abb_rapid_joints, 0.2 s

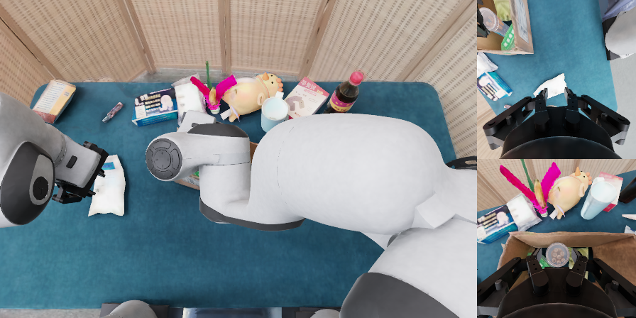R joints 10 18 29 -130 -66 146 64, 470 80 123, 45 -12 -88, -27 -96 -1, 65. L joints 4 -31 10 -162 7 132 70, 330 328 216, 0 -1 -100, -96 29 -1, 38. Camera 157 -7 858, 36 1 -93, 4 -100 1
T_ROB_R: MoveAbsJ [10.4,18.2,28.8,-129.7,-65.9,146.3,64.2], vmax, fine, tool0;
T_ROB_R: g_MoveTo 65.1;
T_ROB_L: MoveAbsJ [3.8,-31.2,10.3,-162.4,6.6,131.6,70.1], vmax, fine, tool0;
T_ROB_L: g_MoveTo 38.0;

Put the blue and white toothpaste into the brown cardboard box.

T_ROB_R: MoveAbsJ [8.5,11.3,31.4,-131.6,-56.5,145.2,56.0], vmax, fine, tool0;
T_ROB_R: g_MoveTo 65.4;
